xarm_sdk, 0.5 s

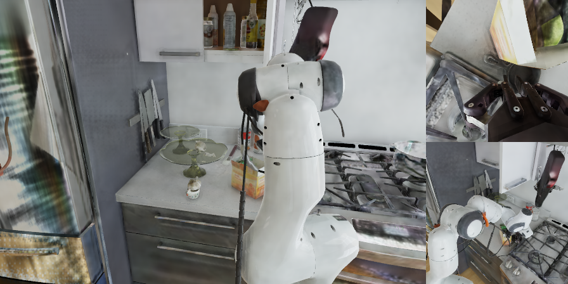R 553 -208 45, 15 14 -98, 97 15 18, 21. Camera -383 252 631, 91 -19 -38, -21 -98 0
arm.set_servo_cartesian([553.4, -207.9, 45.1, 169.8, -6.4, 100.1])
arm.set_gripper_position(206)

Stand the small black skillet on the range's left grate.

arm.set_servo_cartesian([551.9, -208.4, 42.8, 170.2, -5.6, 99.7])
arm.set_gripper_position(213)
